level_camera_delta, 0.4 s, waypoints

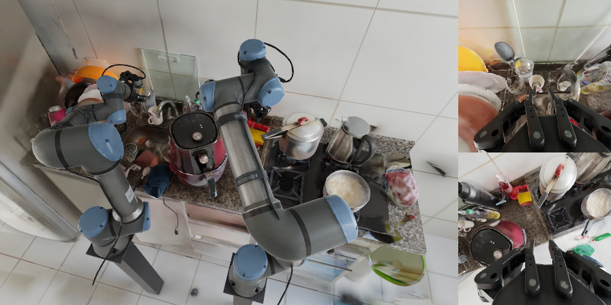R 88 757 744, 8 99 11, 78 1 -62, 35. L -455 978 1088, 15 80 58, 97 0 -25, 38. Camera 1227, 0 79 61, 100 0 0

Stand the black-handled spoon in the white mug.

R500500500500500500499 L498430484499500501501
